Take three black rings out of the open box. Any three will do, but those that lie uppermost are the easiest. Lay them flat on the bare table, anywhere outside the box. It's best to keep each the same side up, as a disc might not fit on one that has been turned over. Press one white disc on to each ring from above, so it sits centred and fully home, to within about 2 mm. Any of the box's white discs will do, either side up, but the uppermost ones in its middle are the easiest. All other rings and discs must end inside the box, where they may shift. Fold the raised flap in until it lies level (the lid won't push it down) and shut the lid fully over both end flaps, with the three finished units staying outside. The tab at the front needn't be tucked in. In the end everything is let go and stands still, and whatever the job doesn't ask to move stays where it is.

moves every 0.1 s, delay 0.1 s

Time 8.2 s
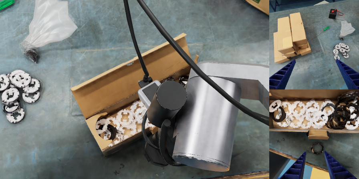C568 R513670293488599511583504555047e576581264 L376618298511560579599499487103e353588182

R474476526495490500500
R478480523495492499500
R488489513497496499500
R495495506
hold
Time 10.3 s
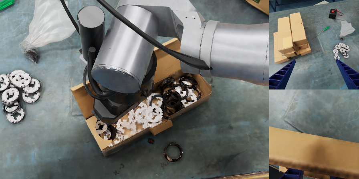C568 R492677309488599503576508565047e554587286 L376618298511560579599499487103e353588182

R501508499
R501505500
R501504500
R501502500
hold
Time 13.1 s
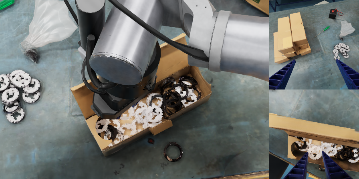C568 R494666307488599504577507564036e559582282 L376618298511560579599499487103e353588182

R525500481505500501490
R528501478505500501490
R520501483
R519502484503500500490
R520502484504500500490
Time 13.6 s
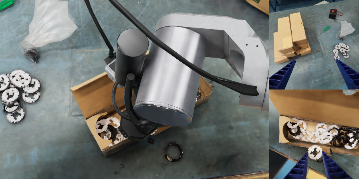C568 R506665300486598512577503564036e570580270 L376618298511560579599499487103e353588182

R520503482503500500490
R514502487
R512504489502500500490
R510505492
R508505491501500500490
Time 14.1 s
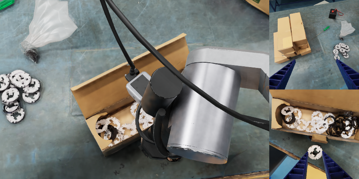C568 R514667293486598517577500564036e578580260 L376618298511560579599499487103e353588182

R506504494
R505504494
R505503496501500500490
R505503496
R504503495
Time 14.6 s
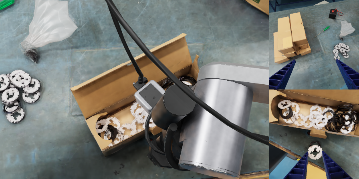C568 R517668291486597519577499564036e580580256 L376618298511560579599499487103e353588182

R504503496501500501490
R503503497
R502502497
R500501498
hold
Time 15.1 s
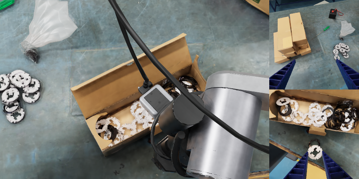C568 R518668290485597520577499564036e581580254 L376618298511560579599499487103e353588182

hold
R500513500
R500524501
R500526498
R499523498500499501490
R499516498
R500510496
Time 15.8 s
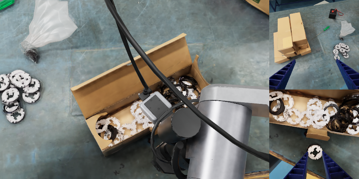C568 R518679291484596521577499564036e581583257 L376618298511560579599499487103e353588182

R500505499
R500503499
R499502500500500500514
R499501500500500500508
hold
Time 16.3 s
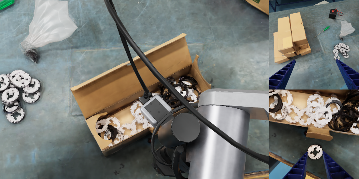C568 R518680291484597521577499564042e581583257 L376618298511560579599499487103e353588182

hold
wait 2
R500494499497500498500
R500488500494500496500
R499488504494500496483
R500493503494500496483
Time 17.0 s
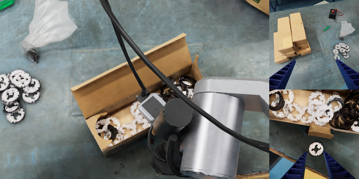C568 R518677290488598513577501564036e579583260 L376618298511560579599499487103e353588182

R500502502497500497490
R500508503
R501509500
R501508500
R500505500
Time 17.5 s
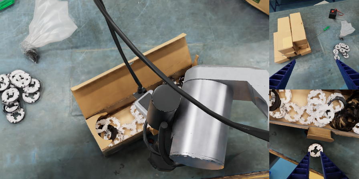C568 R518680290491599510577500564027e577583264 L376618298511560579599499487103e353588182

R500503500
R500502500
hold
R499494502
R499485503
R498475512501500499500
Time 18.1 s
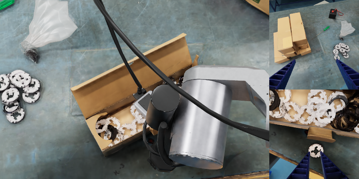C568 R517678290491599509577501564027e576583265 L376618298511560579599499487103e353588182

R498471519501500498500
R496472529501500498520
R495474536501501498520
R496478534500501498512
R496481530
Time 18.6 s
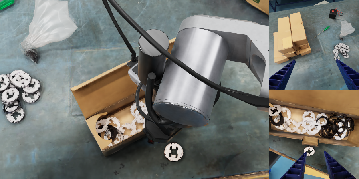C568 R516665303495599509577498564046e572580269 L376618298511560579599499487103e353588182

R498489517
R499496506
hold
hold
R502503513
R504507524
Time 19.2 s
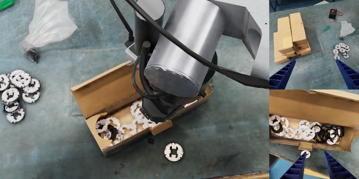C568 R516663309495599509576498565047e569581272 L376618298511560579599499487103e353588182

R506518525
R505526522
R504526511
R502522503
R501514500
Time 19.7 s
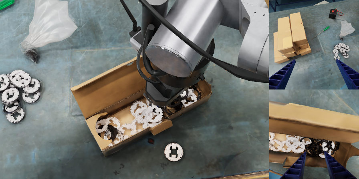C568 R517674318495599510577498564047e567584276 L376618298511560579599499487103e353588182

R501508499
R500504500
R500503500
R500502500500500499485
R501501500501500499485
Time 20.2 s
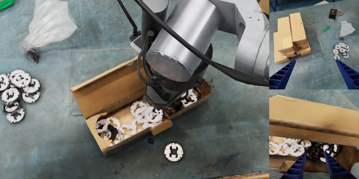C568 R517676318495599509577498564041e566585277 L376618298511560579599499487103e353588182

R501501500501500500491
R501500499500500500495
R501500500500500500495
R501500500500500500495
R500492500500500500505
R500484501
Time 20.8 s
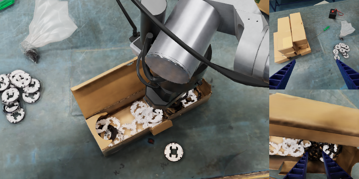C568 R518675317496599509577497564037e566585277 L376618298511560579599499487103e353588182

R499476503
R499472503
R499482502
R499494502
hold
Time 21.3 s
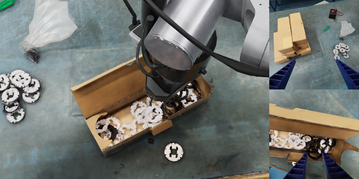C568 R517666318496599510577497564037e567582275 L376618298511560579599499487103e353588182

hold
R497500489500500501500
R493500479501499502500
R489500471501497502500
R488499467502496502500
R491499476501497502500
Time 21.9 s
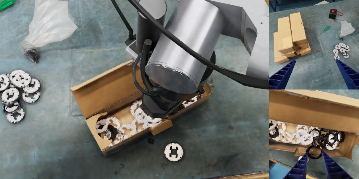C568 R514667307493599511576498565037e570581272 L376618298511560579599499487103e353588182

R491500476501497502500
R488500470502497503500
R488500469502496502500
R489503470501497502500
R489507469501497502500
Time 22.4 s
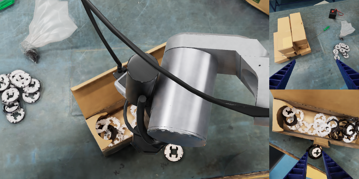C568 R509667293489599512573500568037e572580269 L376618298511560579599499487103e353588182

R491508473501497501500
R494517480
R495527484
R498527488
R499523493
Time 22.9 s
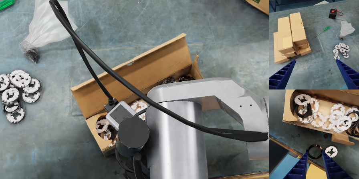C568 R506675285487598514572499569037e572582270 L376618298511560579599499487103e353588182

R499515497
R500509497
R500505499
R499503499
R499501499500500500514
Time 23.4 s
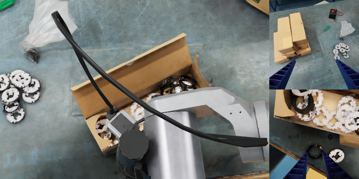C568 R506681284488598513572500570037e571585273 L376618298511560579599499487103e353588182

R499501500500500500511
R500501500500500500506
hold
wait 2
R499492501
R499484502499499499500
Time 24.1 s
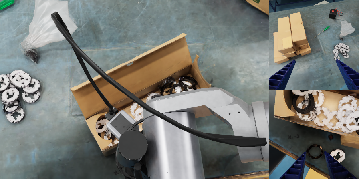C568 R506681283488598512572500570047e570585273 L376618298511560579599499487103e353588182

R497475511499498499500
R496470518499498498500
R496470531500498498500
R494473538500497498500
R495477536499498498500
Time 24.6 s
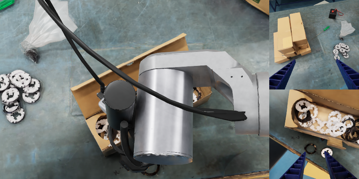C568 R505668293491599508568500573047e568580274 L376618298511560579599499487103e353588182

R495481531499498498500
R497489517
R498496505
hold
hold
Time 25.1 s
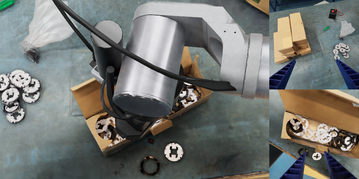C568 R504663301493599507567499574047e564580277 L376618298511560579599499487103e353588182

R503502509500500500495
R507504519500500500495
R510513524
R510521524
R507526514
R503527505
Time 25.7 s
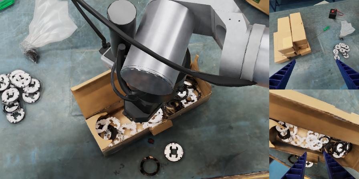C568 R507670311493599508567499575043e564583279 L376618298511560579599499487103e353588182

R501523500
R501518499
R501511500
R500507499
R500504500
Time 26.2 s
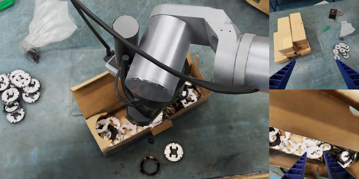C568 R507678311493599507567499574043e563586280 L376618298511560579599499487103e353588182

R500502500
hold
hold
R500501500500500500485
R500501500500500500485
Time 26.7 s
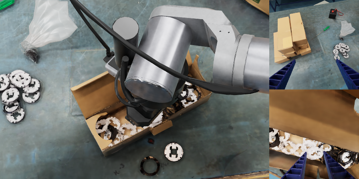C568 R507679311493599507567499574040e563586280 L376618298511560579599499487103e353588182

R500501500500500500492
R500501500500500500493
R500501500500500500493
R500501500500500500493
R500490500
R500479501
R499467503
R499464504
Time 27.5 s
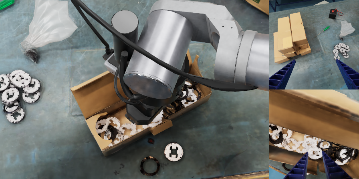C568 R508672311493600506567500575036e563584280 L376618298511560579599499487103e353588182

R499477504
R500492502
R501498499
R500498500
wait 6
R500499489499504500490
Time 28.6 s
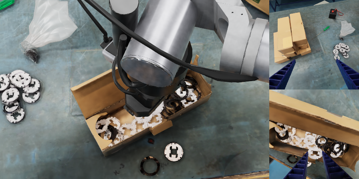C568 R507666312493599507567499575036e564581278 L376618298511560579599499487103e353588182

R499499478498508500490
R498500469497510500490
R497500465497512500490
R498500478498506500490
R498500481499505501490
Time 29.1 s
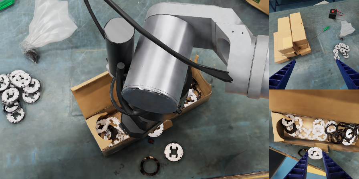C568 R507666299494600504578502562036e566580276 L376618298511560579599499487103e353588182

R498501478498508501490
R498501477498507500490
R499500486499504500490
R499502489499503501490
R498504490499504501490
